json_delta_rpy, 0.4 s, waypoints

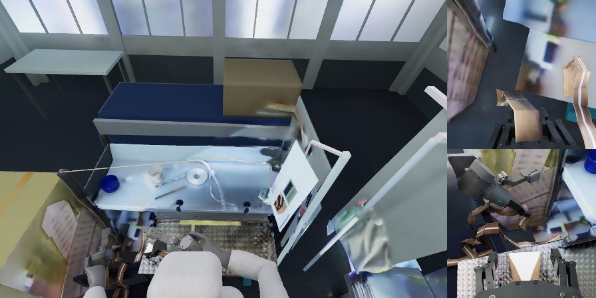R 324 286 55, 17 85 -50, 98 -19 0, 72. L 398 560 -199, 54 16 -82, 29 -96 0, 30. Camera -57 -58 1140, 69 -1 -72, 1 -100 2

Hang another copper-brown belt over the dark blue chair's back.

{"right": {"position": {"x": 1.7, "y": 4.3, "z": -5.5}, "rotation": {"roll": 0.2, "pitch": -0.1, "yaw": 0.3}}, "left": {"position": {"x": -1.8, "y": -2.9, "z": -3.2}, "rotation": {"roll": -0.3, "pitch": 0.2, "yaw": -0.1}, "grip": 0.96}}
